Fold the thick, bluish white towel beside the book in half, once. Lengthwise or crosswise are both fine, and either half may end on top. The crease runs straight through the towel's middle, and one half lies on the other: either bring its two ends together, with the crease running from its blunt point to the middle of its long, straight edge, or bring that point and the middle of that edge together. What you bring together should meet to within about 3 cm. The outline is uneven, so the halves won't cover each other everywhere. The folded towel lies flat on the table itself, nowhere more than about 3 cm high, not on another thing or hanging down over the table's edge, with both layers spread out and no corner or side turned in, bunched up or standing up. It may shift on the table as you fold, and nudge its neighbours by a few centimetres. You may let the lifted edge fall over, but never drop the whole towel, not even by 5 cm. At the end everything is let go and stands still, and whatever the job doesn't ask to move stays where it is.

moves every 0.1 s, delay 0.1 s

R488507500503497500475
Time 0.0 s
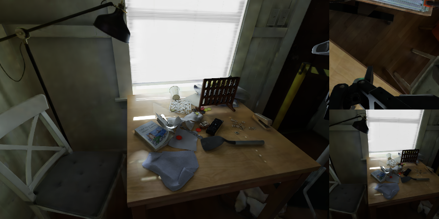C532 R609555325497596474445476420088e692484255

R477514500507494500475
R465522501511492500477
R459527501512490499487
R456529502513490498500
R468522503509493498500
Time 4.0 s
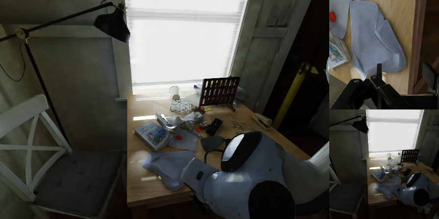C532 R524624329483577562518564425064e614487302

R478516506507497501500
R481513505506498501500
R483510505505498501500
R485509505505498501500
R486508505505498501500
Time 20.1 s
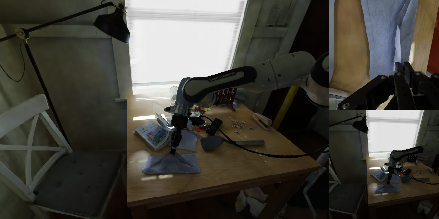C532 R513631371480579442506442418009e622534353

R502499502
R502499501
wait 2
R502499500
R502499500
R502498500
R502498500
R501499500
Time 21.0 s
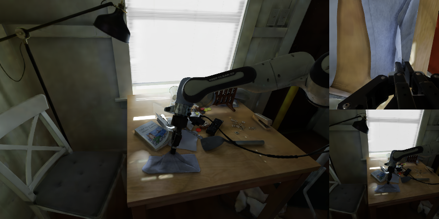C532 R513631372480580443506443418009e622534353

R501499499
R501500498
R501500498
R501501498
hold
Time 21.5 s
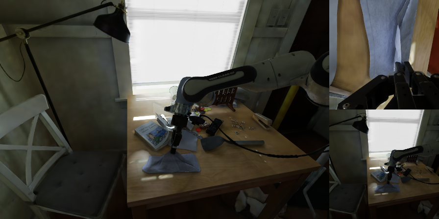C532 R513631372481580443506443418009e622533353

hold
hold
hold
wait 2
R500499501500501500540
R500499501500501500540
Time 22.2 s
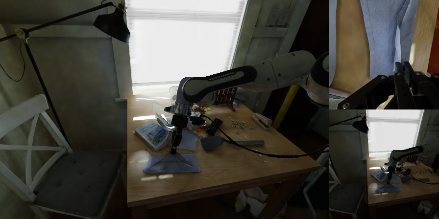C532 R513631371481580443506443418010e622533353

R500496505502501500540
R499493508504500500540
R500482510509500501532
R502472510513500501523
R507460504519500500514
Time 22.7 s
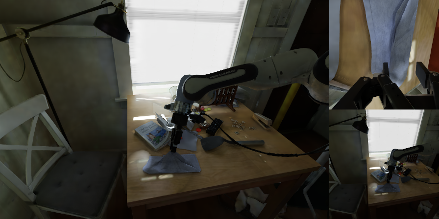C532 R512627374479582447507447415055e624527351

R513451498524500499505
R518446490526500498500
R522444483527500498500
R526446478528500498500
R528448475528500498500
